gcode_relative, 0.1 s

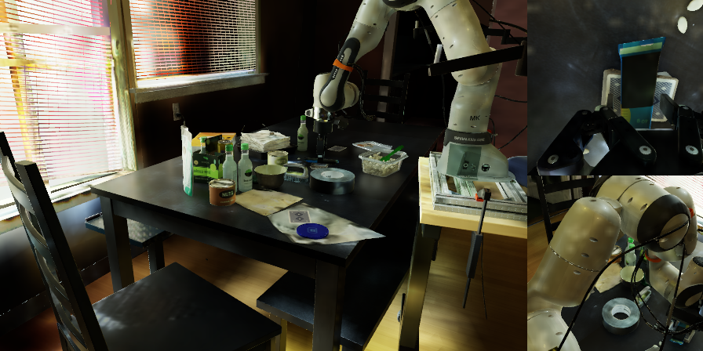R 491 -183 31, -1 0 -100, -9 100 0, 62. Camera 200 1341 478, 32 -89 -32, -94 -34 0

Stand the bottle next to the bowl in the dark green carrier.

G91 G1 X4.8 Y9.9 Z11.0 A0.0 B-0.2 C0.1 S61.8
